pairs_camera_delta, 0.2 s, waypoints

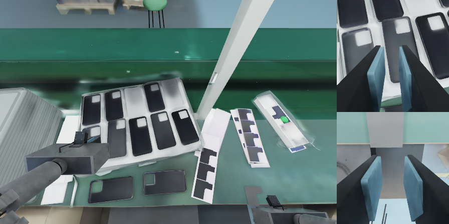R 332 350 472, -1 48 88, 100 1 0, 21. L -242 100 448, -1 -12 99, 100 -1 1, 13. Camera 625, 1 -48 -87

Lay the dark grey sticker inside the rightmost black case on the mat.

R: position x=+1 y=-13 z=+7 rotation rx=+0.4 ry=+0.0 rz=+0.0 grip=+23 | L: position x=+0 y=+0 z=+0 grip=-1
